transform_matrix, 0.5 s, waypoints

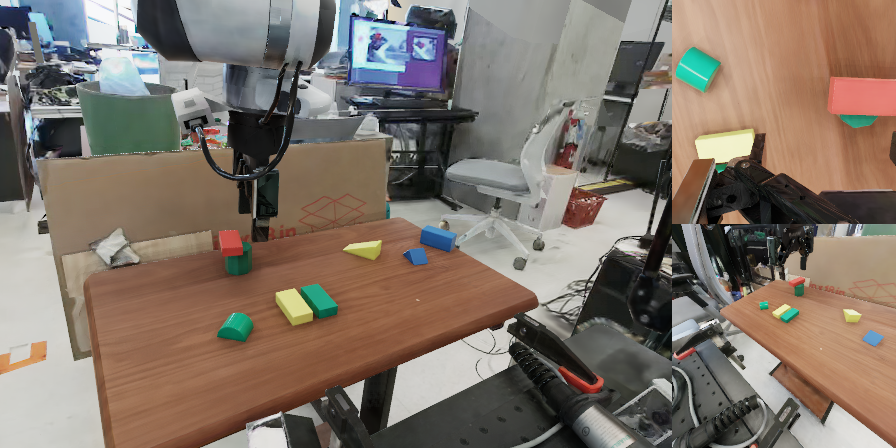R 644 123 89, 3 4 -100, 99 -12 2, 84. Camera 121 301 339, 78 -47 -40, -49 -87 8
matrix: 0.118 0.993 0.026 0.644 0.992 -0.119 0.045 0.123 0.048 0.021 -0.999 0.089; gripper: 0.084

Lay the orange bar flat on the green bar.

matrix: 0.193 0.981 0.001 0.683 0.981 -0.193 -0.001 0.140 -0.001 0.001 -1.000 0.080
